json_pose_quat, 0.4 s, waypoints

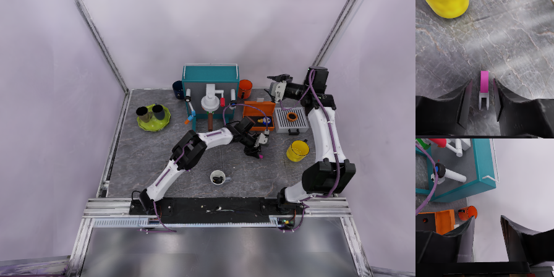R 422 -214 362, 54 80 -25, 54 -11 83, 45. L 265 -228 30, -32 -80 -50, -93 36 1, 34. Camera -171 29 951, 50 1 -87, 0 -100 -1
{"right": {"position": [0.422, -0.214, 0.362], "rotation": [0.018, 0.424, 0.668, 0.612], "gripper": 0.045}, "left": {"position": [0.265, -0.228, 0.030], "rotation": [0.413, 0.491, -0.714, 0.278], "gripper": 0.034}}

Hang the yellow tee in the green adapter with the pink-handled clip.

{"right": {"rotation": [0.017, 0.423, 0.668, 0.612]}, "left": {"position": [0.264, -0.227, 0.019], "rotation": [0.413, 0.491, -0.715, 0.278]}}
